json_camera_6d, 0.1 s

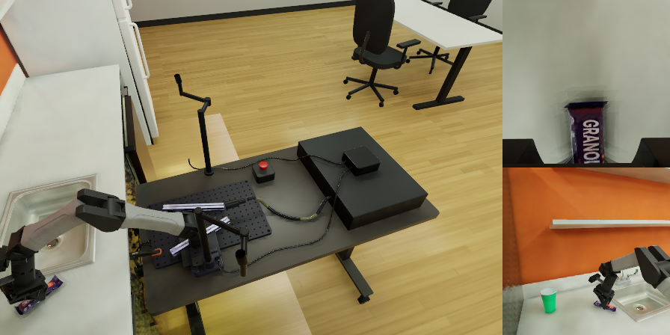R -695 417 994, -25 89 38, -78 -42 47, 33. Camera 1117, 0 -72 -70
{"arm": {"position": [-0.695, 0.417, 0.994], "rotation": [-0.577, 0.176, -0.797, -0.776, -0.423, 0.468], "gripper": 0.033}}

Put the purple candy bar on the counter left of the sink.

{"arm": {"position": [-0.681, 0.432, 0.950], "rotation": [-0.535, 0.143, -0.833, -0.799, -0.407, 0.443], "gripper": 0.028}}
